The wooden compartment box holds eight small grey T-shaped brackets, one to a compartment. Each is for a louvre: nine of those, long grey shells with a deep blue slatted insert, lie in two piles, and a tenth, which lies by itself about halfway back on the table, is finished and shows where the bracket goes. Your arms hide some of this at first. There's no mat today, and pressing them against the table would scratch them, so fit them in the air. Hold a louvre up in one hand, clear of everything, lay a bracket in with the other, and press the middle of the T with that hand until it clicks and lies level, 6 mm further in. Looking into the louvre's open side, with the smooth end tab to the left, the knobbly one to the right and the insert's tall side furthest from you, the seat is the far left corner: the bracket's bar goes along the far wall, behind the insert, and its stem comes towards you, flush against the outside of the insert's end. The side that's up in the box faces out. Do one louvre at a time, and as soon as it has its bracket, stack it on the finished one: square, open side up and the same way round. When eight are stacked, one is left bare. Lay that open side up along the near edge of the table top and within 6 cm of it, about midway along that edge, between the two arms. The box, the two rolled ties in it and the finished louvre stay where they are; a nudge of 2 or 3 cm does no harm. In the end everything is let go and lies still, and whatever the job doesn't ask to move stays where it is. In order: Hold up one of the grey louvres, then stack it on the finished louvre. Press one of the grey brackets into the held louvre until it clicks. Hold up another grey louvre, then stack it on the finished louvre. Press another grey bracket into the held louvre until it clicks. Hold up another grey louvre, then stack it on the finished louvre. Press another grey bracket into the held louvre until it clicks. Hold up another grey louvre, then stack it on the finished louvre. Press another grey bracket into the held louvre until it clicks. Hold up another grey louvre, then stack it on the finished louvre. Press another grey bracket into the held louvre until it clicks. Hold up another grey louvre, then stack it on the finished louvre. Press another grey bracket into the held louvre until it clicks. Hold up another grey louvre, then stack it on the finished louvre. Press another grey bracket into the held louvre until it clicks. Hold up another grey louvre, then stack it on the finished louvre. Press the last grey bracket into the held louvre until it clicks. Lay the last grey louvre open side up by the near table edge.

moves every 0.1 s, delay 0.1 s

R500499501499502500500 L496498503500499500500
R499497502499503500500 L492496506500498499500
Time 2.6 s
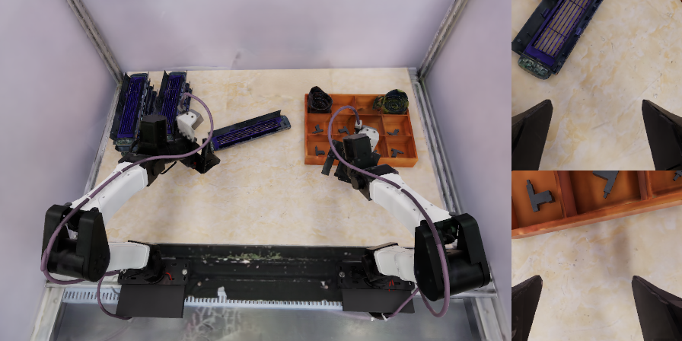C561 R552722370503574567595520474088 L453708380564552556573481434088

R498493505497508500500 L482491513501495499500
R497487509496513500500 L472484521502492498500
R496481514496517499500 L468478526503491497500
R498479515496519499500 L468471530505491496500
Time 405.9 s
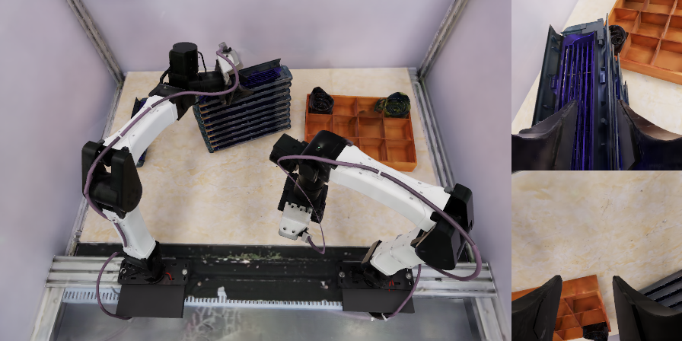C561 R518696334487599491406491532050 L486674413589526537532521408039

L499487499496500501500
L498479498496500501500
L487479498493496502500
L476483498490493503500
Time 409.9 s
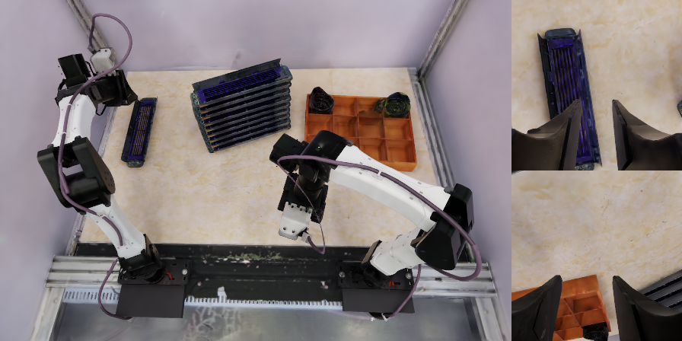C561 R518696334487599491406491532050 L391695425523560577597482485030

L474553501491492495500
L474553501491492495500
L476550500491493495500
L479548498491493496500
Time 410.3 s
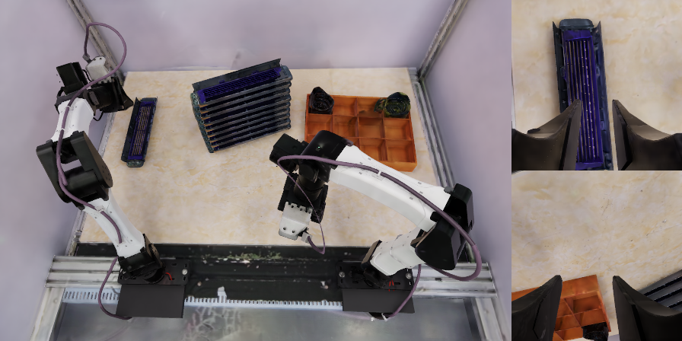C561 R518696334487599491406491532050 L384703427520561577597479491030

L484544497492494496500
L486542497492495496500
L486542496492495496500
L487541495492496496500
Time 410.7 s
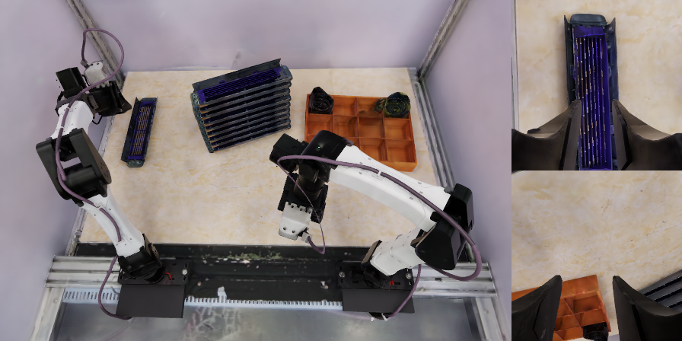C561 R518696334487599491406491532050 L381708428518562577597478495030

L490537495492496497500
L492536494492497497500
L494537494492497497500
L494539493492498497500
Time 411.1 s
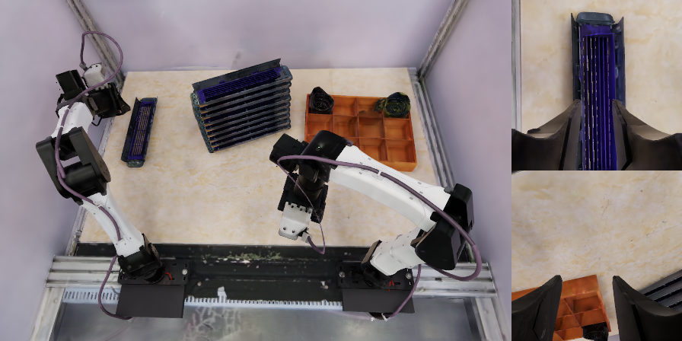C561 R518696334487599491406491532050 L379710428517562577597478497030

L494541492492498497500
L495539492492498497500
L495535492492498497500
L494532493492498497500
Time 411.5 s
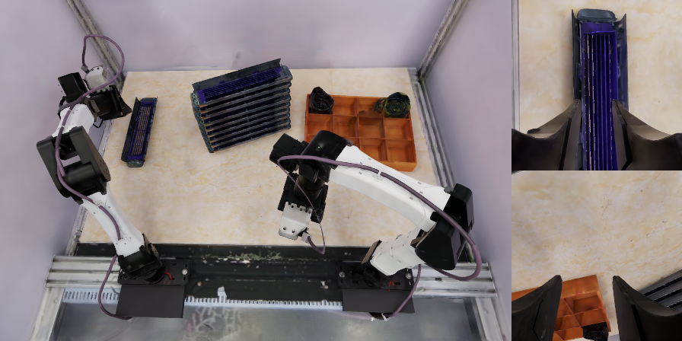C561 R518696334487599491406491532050 L379713428517562576597477497030

L494530493492498497500
L495531493492498497500
L495529493492498497500
L495526493493498497500
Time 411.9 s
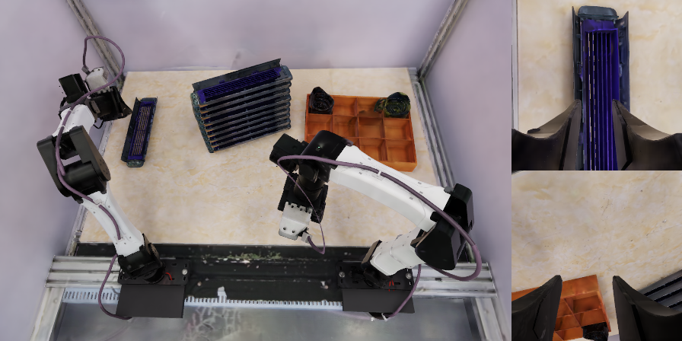C561 R518696334487599491406491532050 L379715428517563576597477498030

L497516494495498498500
L500506495497499499500
L502501497
L503501497
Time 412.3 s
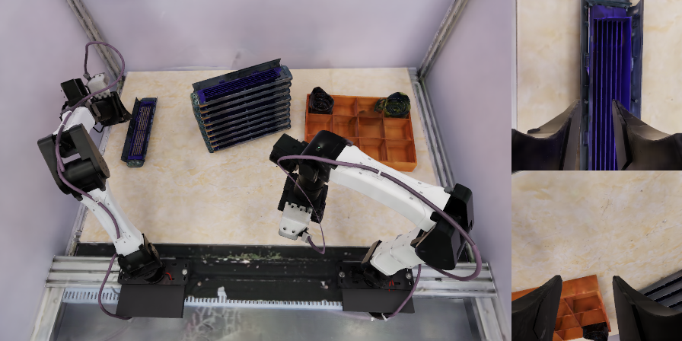C561 R518696334487599491406491532050 L377721427517566573597475500030

L503500498
L502499499
L502499499
hold
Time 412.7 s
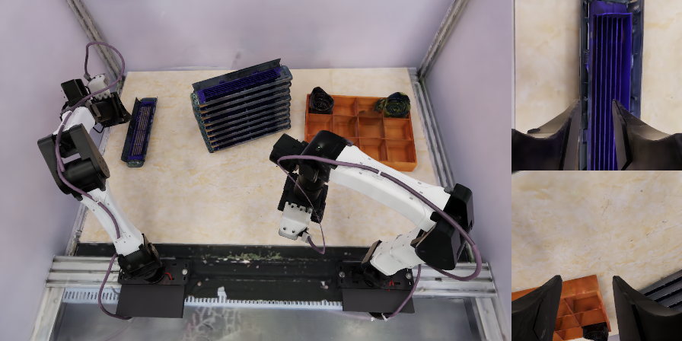C561 R518696334487599491406491532050 L377721426517567572597475501030

hold
L500498500
L500497501
L500497501
L500497501
L500497501
L498500502501500500505
L497502502501501500505
L493509504
L491516507
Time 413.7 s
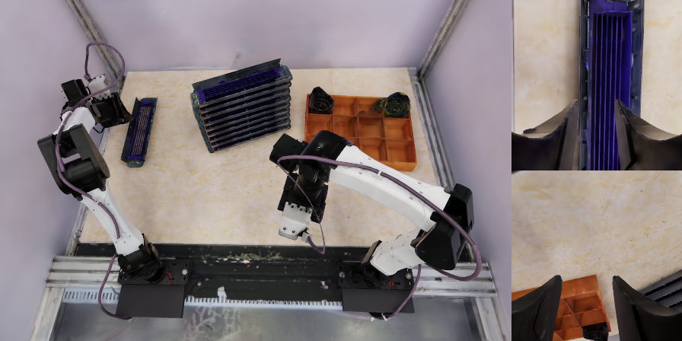C561 R518696334487599491406491532050 L377721426517567572597475501035

L491523507
L492527507
L494520507503503501500
L496517507503503501500
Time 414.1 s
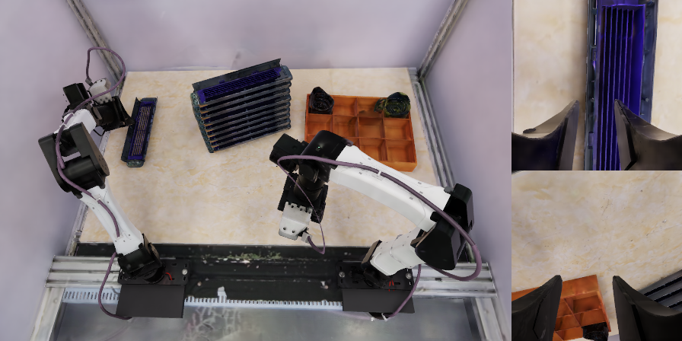C561 R518696334487599491406491532050 L376727426517569571596474502035

L497516506503503501500
L498518505503503501500
L499519503502503501500
L499516503502503501500
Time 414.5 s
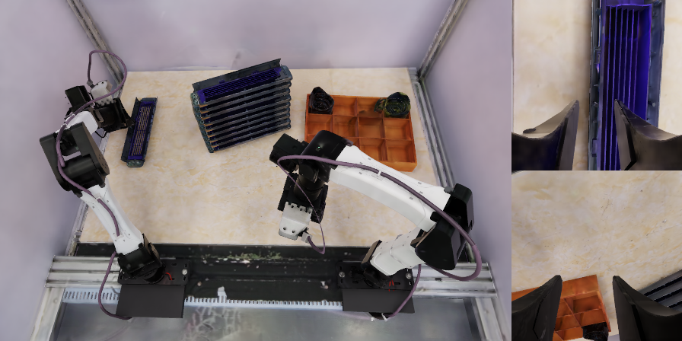C561 R518696334487599491406491532050 L376729427517568571597474502035

L498515504502503501500
L498515504502503501500
L499517504502503501500
L499517503502503500500
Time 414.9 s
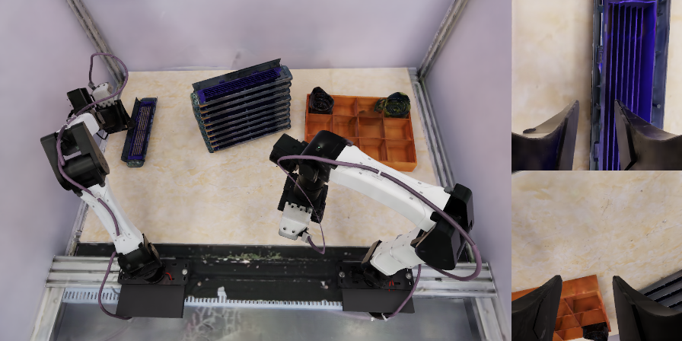C561 R518696334487599491406491532050 L376731427516568572597474502035

L499514503502503500500
L499510503502503501500
L499508503502503501500
L499508503502503501500
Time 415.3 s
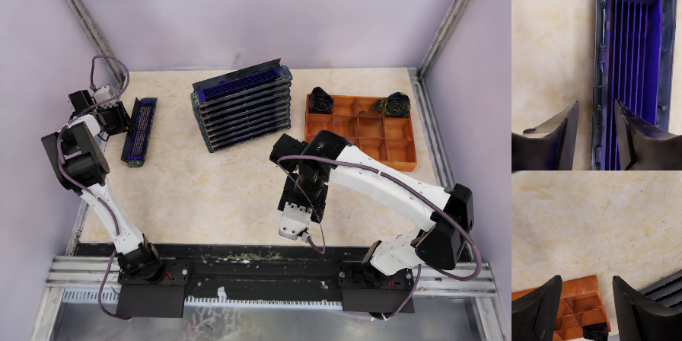C561 R518696334487599491406491532050 L376733427517568572597474502035

L499507503502503500500
L499507502501503500500
L500505501
hold
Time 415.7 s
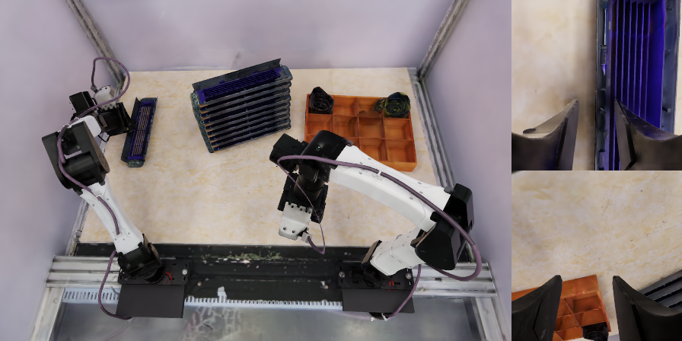C561 R518696334487599491406491532050 L375735427518567572597474500035

L500498501
L500498501
hold
hold
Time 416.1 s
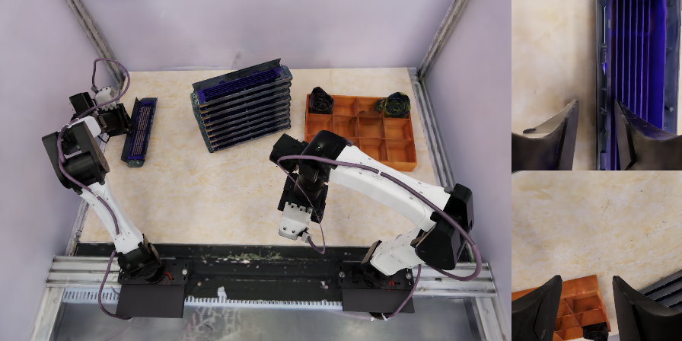C561 R518696334487599491406491532050 L375736427519567572597474499035

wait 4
L500494501
L500488501
L500477501
L500465501
L505460501502499500500
L511458500504498501500
L520459499507496501495
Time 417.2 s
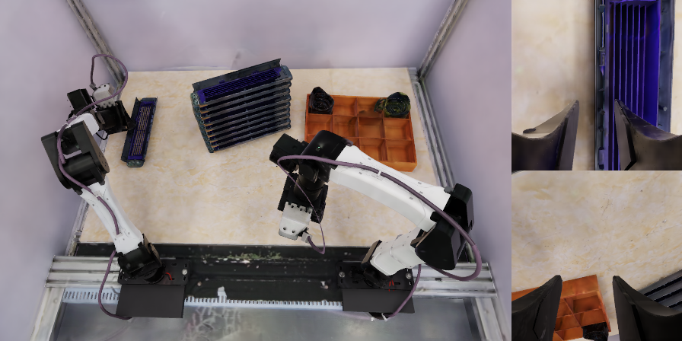C561 R518696334487599491406491532050 L375732428519567571597474499035

L525462499509495501495
L522470500510494500500
L511473505511493500500
L493474506513493501500
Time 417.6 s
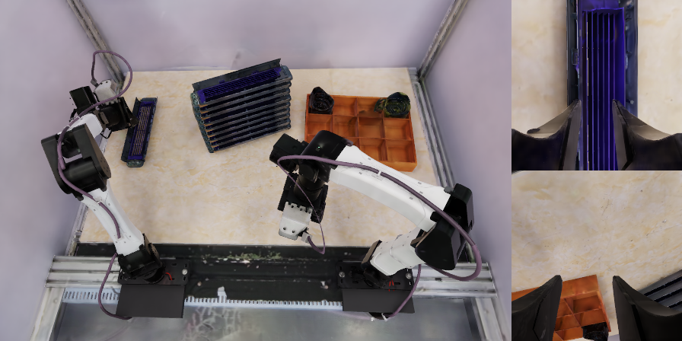C561 R518696334487599491406491532050 L382726427519563575596473498031

L484473505514493501500
L481471504514494502500
L483470503513495501500
L489474503512498501500
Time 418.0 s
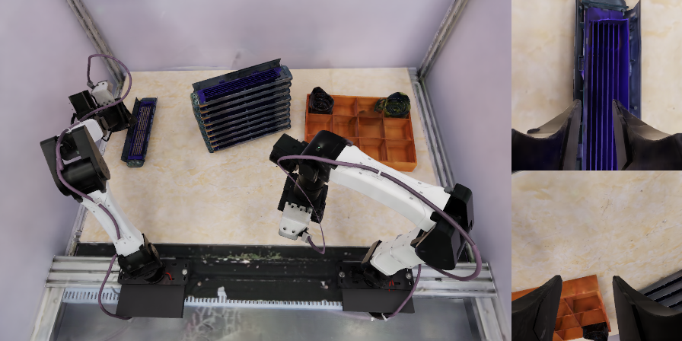C561 R518696334487599491406491532050 L377724427514556581597474501031

L495479502511499501500
L498483501509500500500
L499486501507499500500
L499487502506499500500
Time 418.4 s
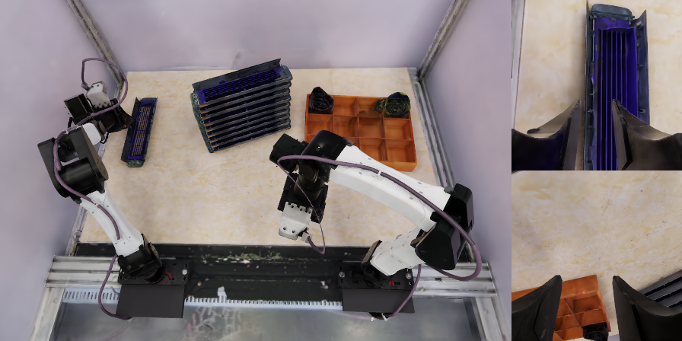C561 R518696334487599491406491532050 L376724428514552584597474500031

L500492501505499500500
L501494499504499499500
L501494499503499499500
L501494499
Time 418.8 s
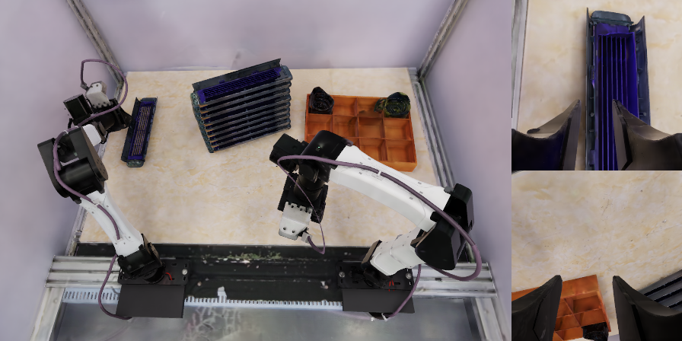C561 R518696334487599491406491532050 L376723428514549586597475498031

L501494499
L501494498
L501495498
L501494498
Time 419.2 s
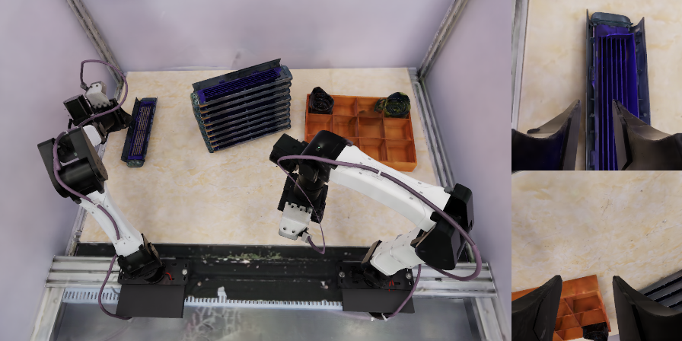C561 R518696334487599491406491532050 L376723428514549586597475498031

L500492500
L500491501
L499491501
L500492500
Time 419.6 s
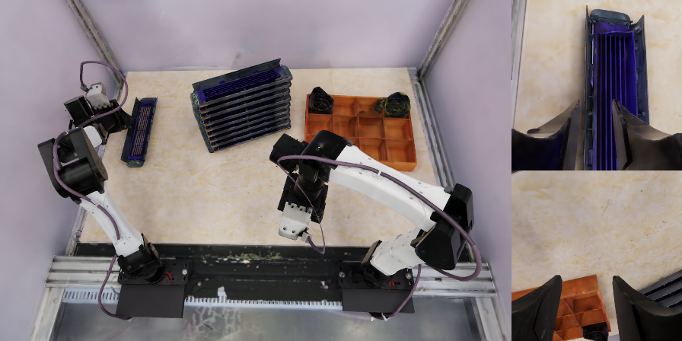C561 R518696334487599491406491532050 L376723428514548586596474499031

L500495500
hold
L500502500
L500503499
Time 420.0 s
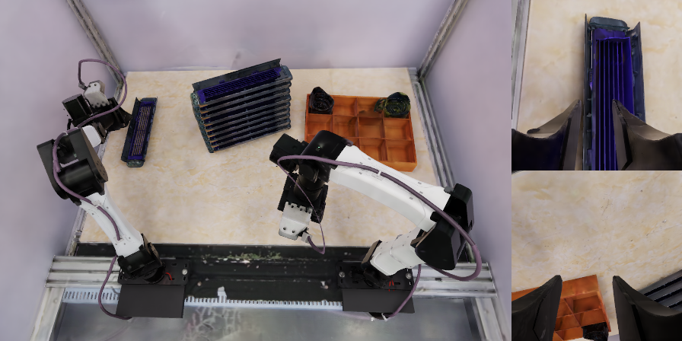C561 R518696334487599491406491532050 L376721428514547587597474499031

L500503500
L500503500
L500503500
L500503500
L500503500
L500503500
L500503500
L499505499497500500504
L499507499495501500500
L498512499490502500500
L497517500486503500500
L495520502484504501500
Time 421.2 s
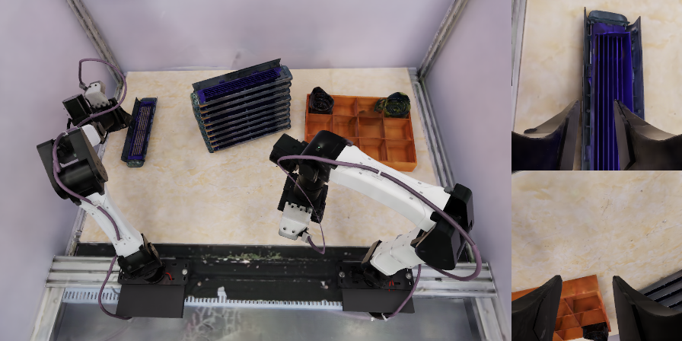C561 R518696334487599491406491532050 L376721428515550585596473499034

L497528498481504501500
L499533494482504501500
L500533492483503501500
L500530492488502501500
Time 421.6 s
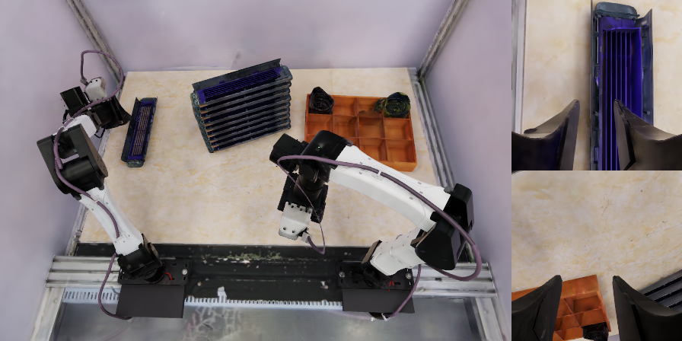C561 R518696334487599491406491532050 L374725429517560578596473499034

L500525495491501501500
L499522497495501502500
L499519499496501502500
L499519499497501502500
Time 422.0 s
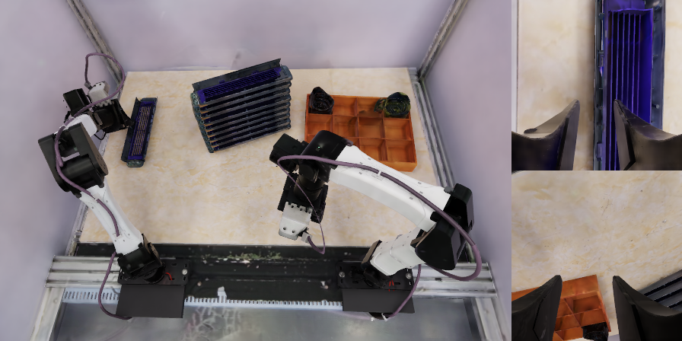C561 R518696334487599491406491532050 L374729427518564574596473501034

L499521499497501502500
L500521499497501502500
L500520499497501502500
L500518499497501501500
